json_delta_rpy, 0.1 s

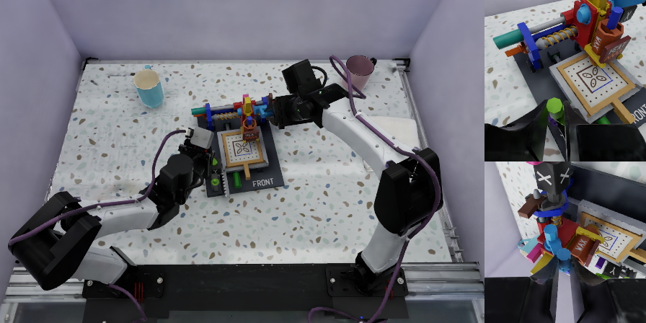R 402 -70 171, 52 20 -83, -82 -14 -55, 15. L 322 98 113, 90 -34 -25, -36 -93 0, 18. Camera -168 10 949, 48 0 -88, -1 -100 0

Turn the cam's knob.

{"right": {"grip": 0.01}, "left": {"grip": 0.00}}
